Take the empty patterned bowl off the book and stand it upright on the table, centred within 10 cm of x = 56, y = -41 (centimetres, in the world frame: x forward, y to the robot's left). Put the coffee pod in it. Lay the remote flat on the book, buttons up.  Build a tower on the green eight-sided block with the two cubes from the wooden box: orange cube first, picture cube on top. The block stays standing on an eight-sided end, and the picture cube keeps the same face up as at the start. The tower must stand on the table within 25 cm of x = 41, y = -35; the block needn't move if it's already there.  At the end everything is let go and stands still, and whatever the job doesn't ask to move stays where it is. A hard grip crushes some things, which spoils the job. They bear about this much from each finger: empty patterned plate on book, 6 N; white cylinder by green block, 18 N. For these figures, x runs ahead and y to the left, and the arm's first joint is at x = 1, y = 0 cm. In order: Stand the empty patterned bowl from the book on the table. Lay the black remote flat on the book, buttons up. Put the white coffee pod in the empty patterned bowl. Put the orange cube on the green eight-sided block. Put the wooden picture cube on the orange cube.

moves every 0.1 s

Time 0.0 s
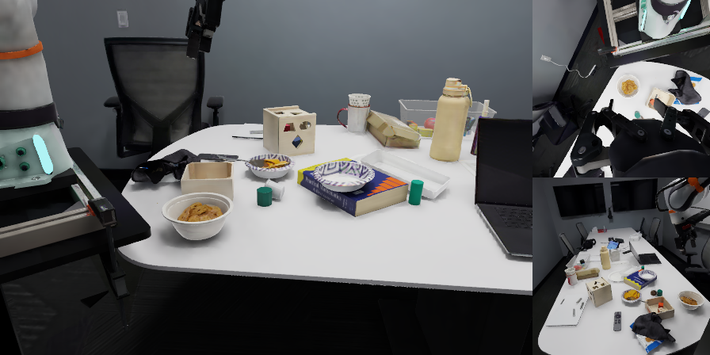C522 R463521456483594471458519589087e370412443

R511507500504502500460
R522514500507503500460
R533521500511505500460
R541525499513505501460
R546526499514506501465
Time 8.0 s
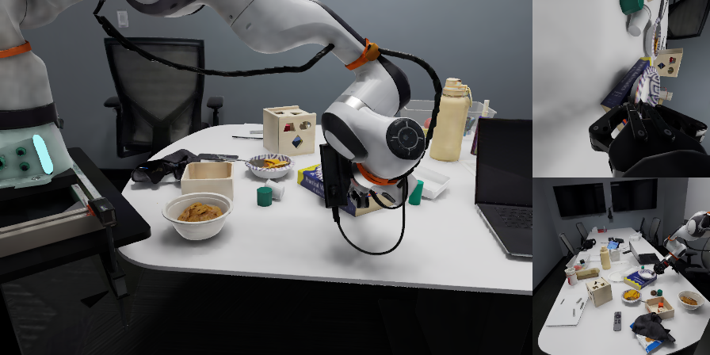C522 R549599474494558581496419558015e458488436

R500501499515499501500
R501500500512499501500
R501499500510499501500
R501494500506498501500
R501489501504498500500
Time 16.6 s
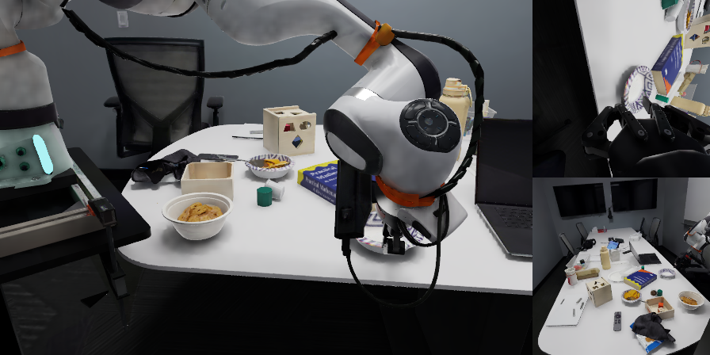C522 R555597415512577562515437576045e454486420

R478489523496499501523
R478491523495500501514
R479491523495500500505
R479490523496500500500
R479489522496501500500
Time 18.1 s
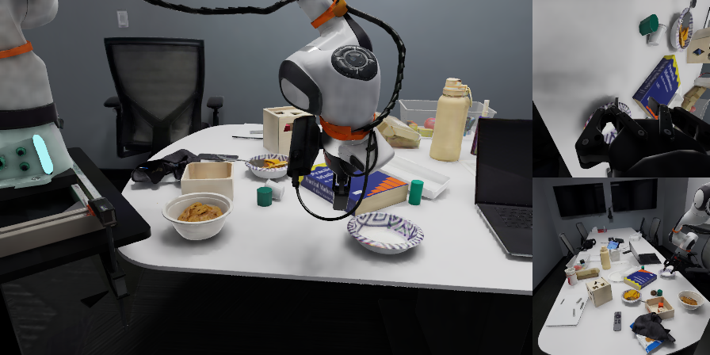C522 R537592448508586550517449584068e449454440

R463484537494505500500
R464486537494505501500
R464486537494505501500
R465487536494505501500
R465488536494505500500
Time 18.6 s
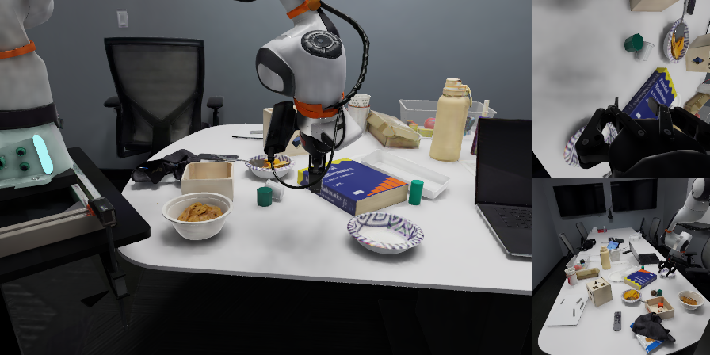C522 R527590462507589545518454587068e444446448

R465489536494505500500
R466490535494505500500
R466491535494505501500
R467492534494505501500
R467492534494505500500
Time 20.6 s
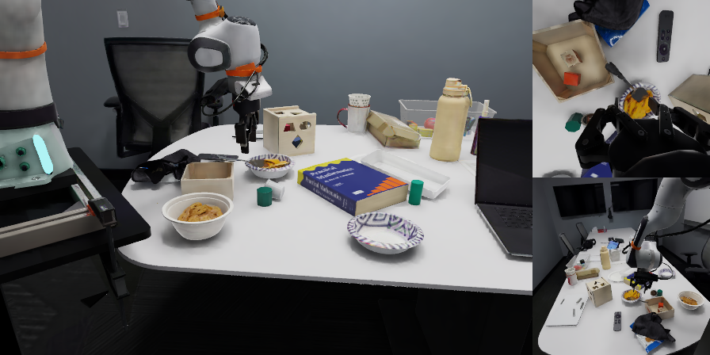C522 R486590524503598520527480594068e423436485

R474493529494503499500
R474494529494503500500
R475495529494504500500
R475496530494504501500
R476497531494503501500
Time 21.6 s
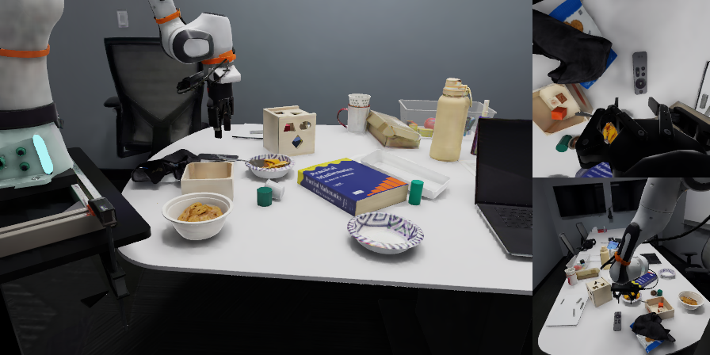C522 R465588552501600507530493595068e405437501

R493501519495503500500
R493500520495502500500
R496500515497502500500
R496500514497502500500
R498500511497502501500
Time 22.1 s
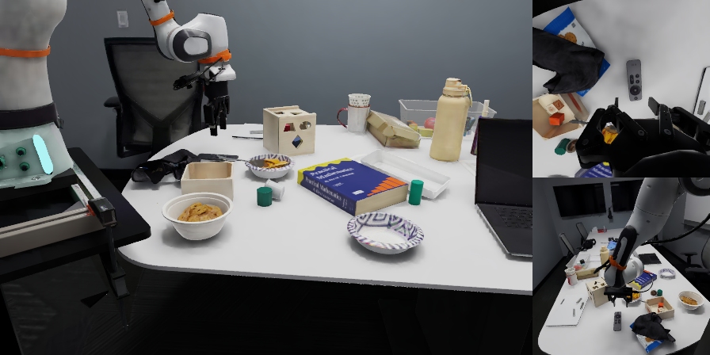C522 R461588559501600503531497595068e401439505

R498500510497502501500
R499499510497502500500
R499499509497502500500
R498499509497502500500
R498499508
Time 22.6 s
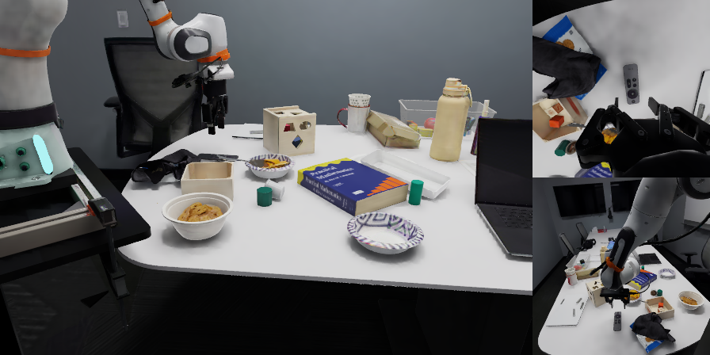C522 R459588562500600501532499595068e400440506

R498499508
R500499505
R502499503
R503499501
R504499500
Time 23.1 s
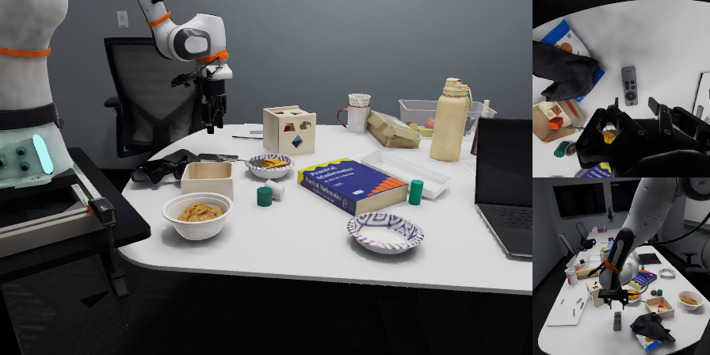C522 R458589564500600501532499595068e399441507

R503499500
R503499500
R502499500
hold
hold
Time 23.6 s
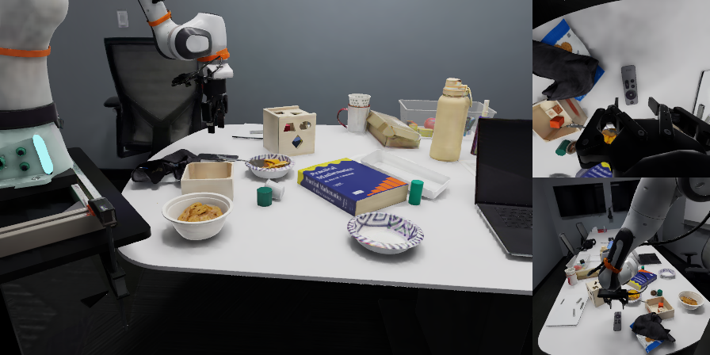C522 R459588564500600500533500594068e399441508

hold
hold
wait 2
R502511506500495500500
R503522512500489500500
R503536513500487500500
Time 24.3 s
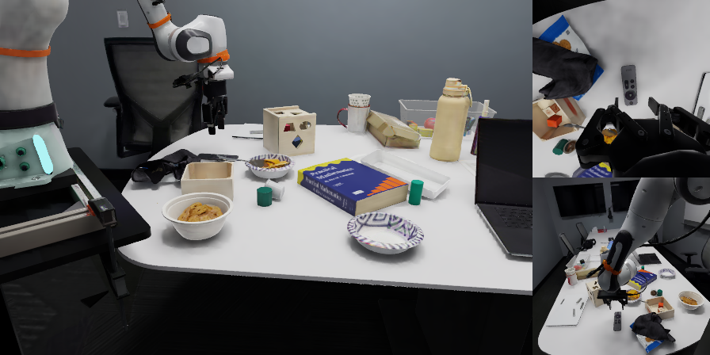C522 R459591565500600499529501596068e399443509

R502547512501487500500
R504552508501491500500
R505554506502494500500
R505544504503496500500
R503534503503497500500
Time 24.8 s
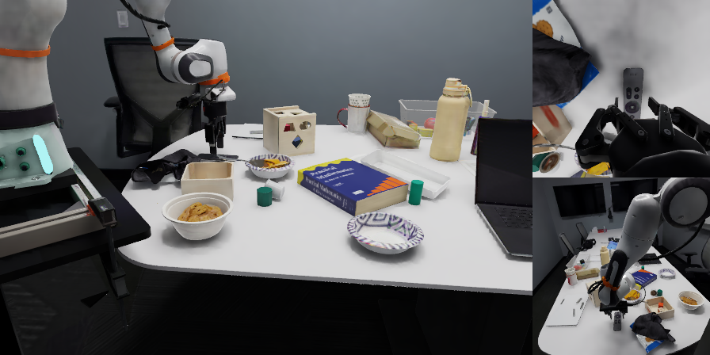C522 R458608565500600496522504598068e403454516

R502521503504498500500
R500512504504498500500
R500506505504499500500
R500503505504499501500
R500502505504499501500
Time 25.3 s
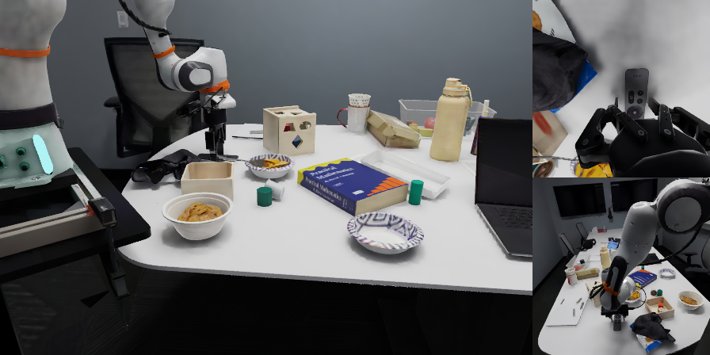C522 R458612565501600496521504598068e405458517

R500501504504499501500
R500501504504499501500
R500501504504499501500
R500501503504499500460
R500501501503500500460
R499500500501500500460
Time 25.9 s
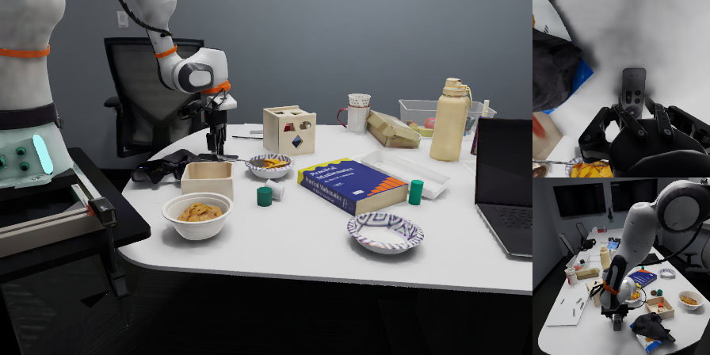C522 R459612566500600500520500598055e406458516

R498500498500500500460
R498500497499500500460
R498501497499500500460
R498501497499500500460
R498501497499500500460
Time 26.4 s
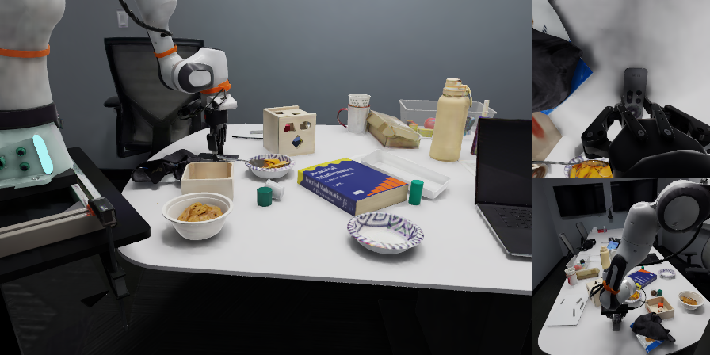C522 R459612567500600500520500598044e406458516

R498501497
R498501497
R498501497
R498501497
R494494492
R491488486
R492475487
R495462492
R501450501
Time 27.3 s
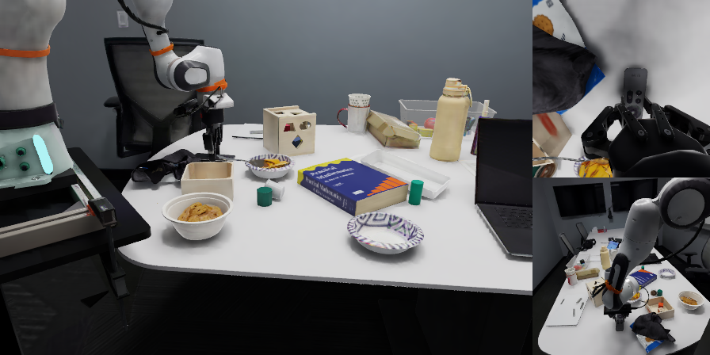C522 R456609563500600498520502598044e405454515

R504441507
R503452507
R502465504
R502478501
R502487499
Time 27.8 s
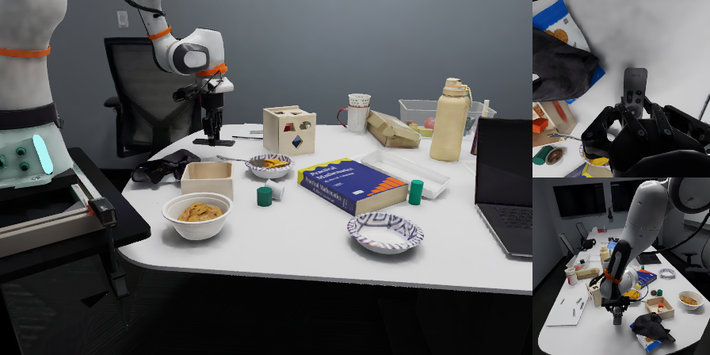C522 R456599564500600500520500598044e402447511

R503490500
R504489502
R503489503
R502490503
R501494503
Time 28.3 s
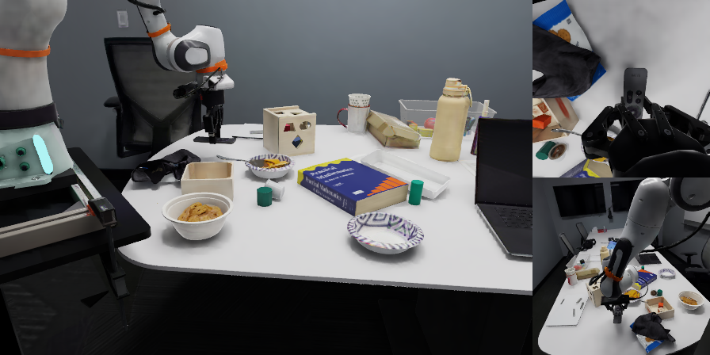C522 R457596564500600499520501598044e402445510

R500498501
hold
R500503499
R500503499
R500503500
R501502500
R501502501
R501502501
R501502501
R501502501
R511500494500498500490
R522498487500496500490
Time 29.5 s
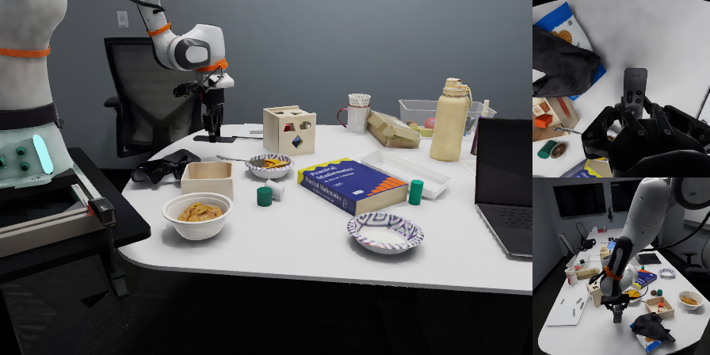C522 R457596564500600499520501598044e402445510

R533496480501494500490
R541494475501492500490
R544493473501491500490
R543491475502491501490
R541489478502491501490
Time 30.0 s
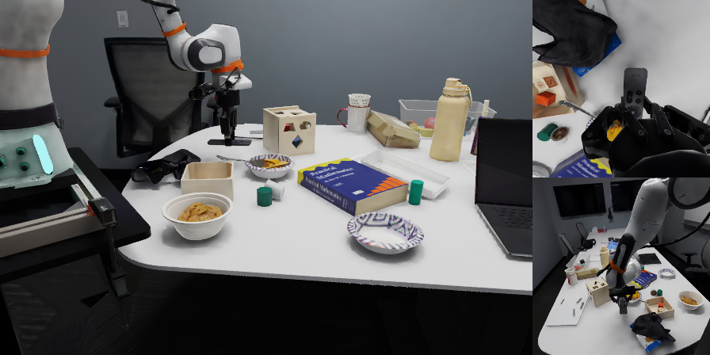C522 R472595553501600498513502599044e409445507

R539487480502490501490
R538487480502490501490
R537487480502490502490
R537487480502490502490
R537488480502490503490
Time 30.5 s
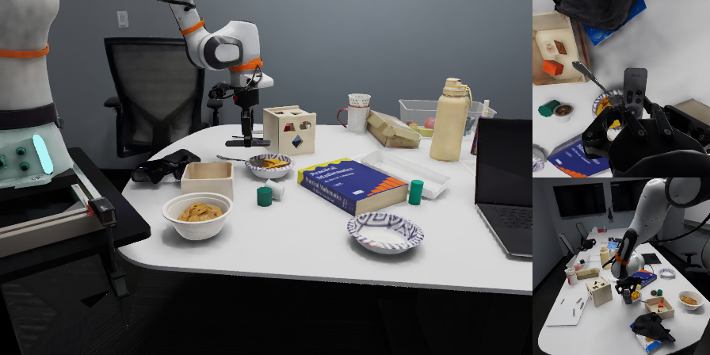C522 R487593543502600498503502600044e416445502

R537488480502491502490
R538489481502491502490
R538491481502490502490
R538492481502490502490
R540495481502490502490
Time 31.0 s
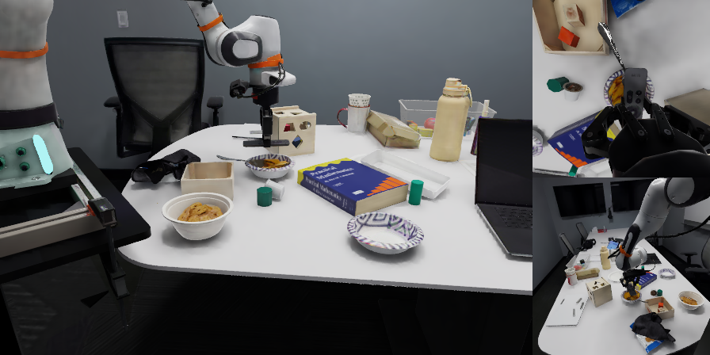C522 R500590533502600498494502600044e423445496

R541497481502490502490
R542501481502490502490
R542503481502490502490
R543506481501490501490
R544507482501490501490
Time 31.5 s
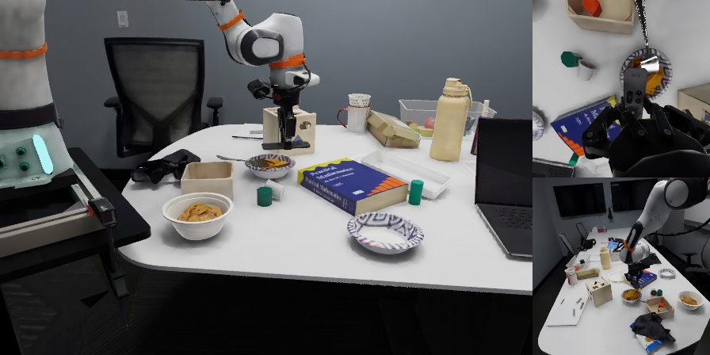C522 R514589522501600498485502599044e431448491

R544508482502490501490
R544509483502490501490
R545509483502490501490
R546509483502490501490
R547509484502490501490
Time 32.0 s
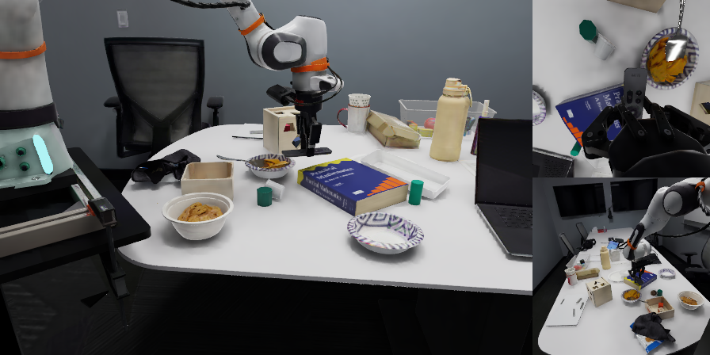C522 R529591512501600498476502597044e439454486

R547509484502491501490
R548509485502491501490
R548509485502491501490
R548510484502490501490
R547510485502490501490
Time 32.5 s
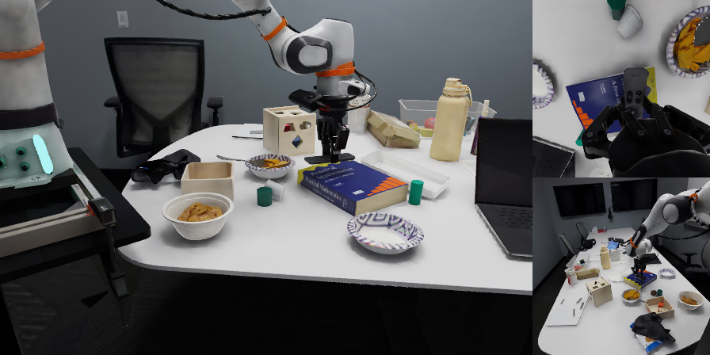C522 R543592503500600498468502595044e446463481

R536509491502492501490
R531509494503493500490
R527509496503493500490
R525508496503493500490
R524507496502493501490
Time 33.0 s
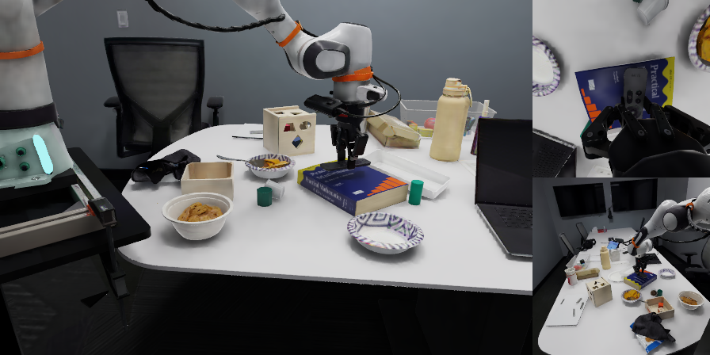C522 R552594498500600498462502593044e450470478

R520506497502494501490
R514508500502496501490
R509511502503497500490
R505512503503497500490
R504512503503497500490
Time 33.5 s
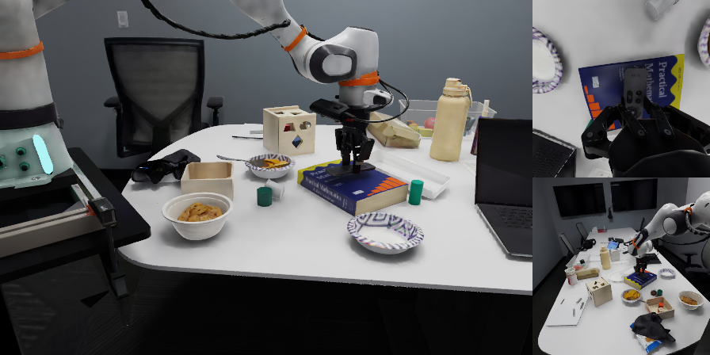C522 R554597496499600497461502592044e452475476

R505512503503497500490
R505511502503497499490
R506509503503497499490
R507506504503497499490
R508504504503497498490
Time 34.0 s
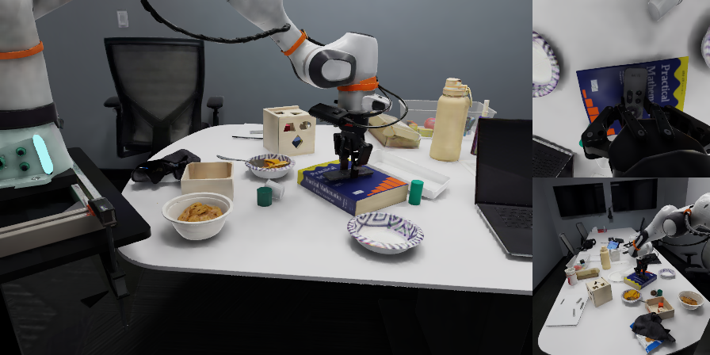C522 R553600496498600497460502592044e453476476

R509503505503497498490
R508502504503497498490
R508503504503497498490
R507503503503498499490
R505502502
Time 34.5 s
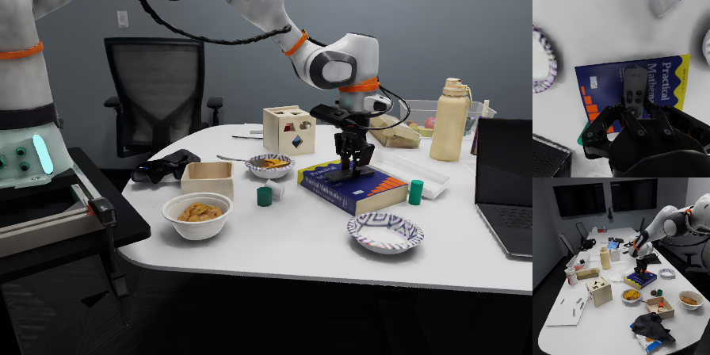C522 R555600496499600499459501591044e453477475

R503502502
R502501502
R500500502
hold
hold
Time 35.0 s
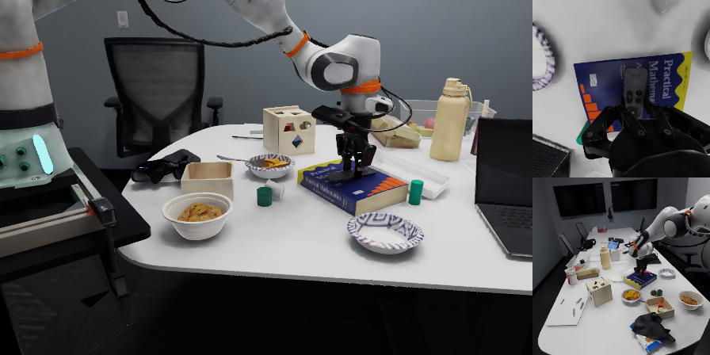C522 R556601497500600500458500591044e454478475

hold
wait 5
R498499500500500500518
R498499500500500500518
R498499500500500500518
R498499500500500500511
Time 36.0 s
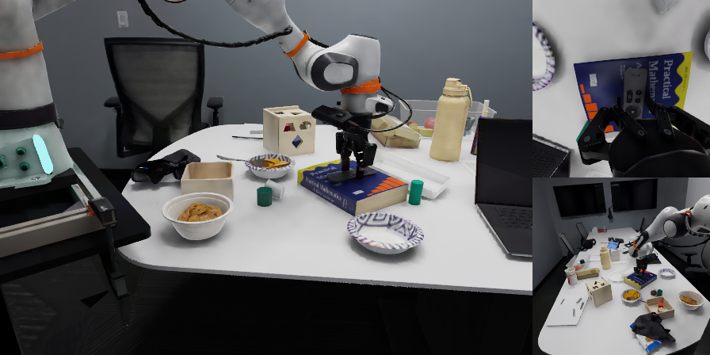C522 R556601497500600500458500591061e453478475

R492491498
R486483496
R479474495500497500506
R472468493501494501506
R460473491501489502505
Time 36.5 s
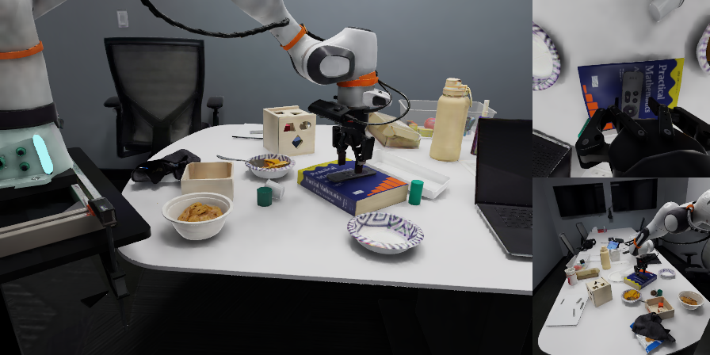C522 R553596496500600501455500589068e452471475

R450481489502485503500
R442490489503481504500
R439495489503479504500
R439496488504477504500
R440494487504477503500
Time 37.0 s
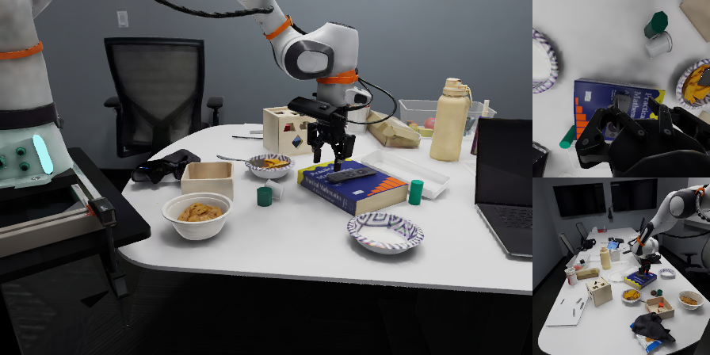C522 R538594494495600503438495578068e448458473

R442493487504477503500
R443491486503478502500
R446491487503479502500
R452491488502482501500
R460491489502485500500
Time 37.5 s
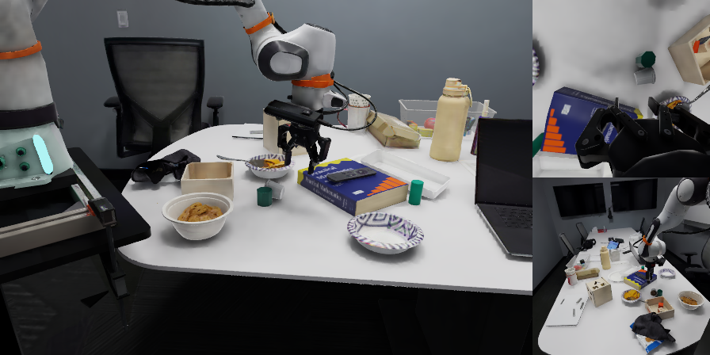C522 R518594490489599506420488558068e443448467

R473491491501489500500
R478492492501491499500
R482493493500491499500
R483494494500492499500
R485494494500493499500
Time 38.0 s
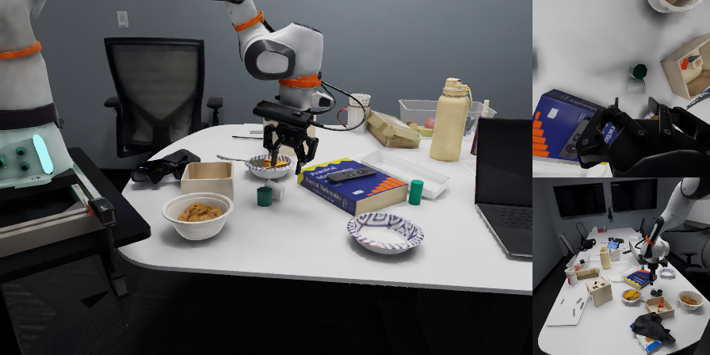C522 R510594489487599506415486550068e441444465

R487494495501494499500
R489493494501494499500
R490493494500494499500
R490493494500494499500
R493494496500495499500
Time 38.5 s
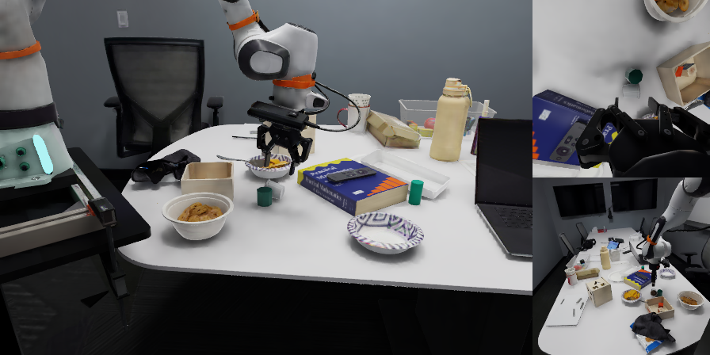C522 R506594488486599507412485545068e440442464

R495494497500496499500
R498494497500497498500
R500494496
R500494496
R500494496
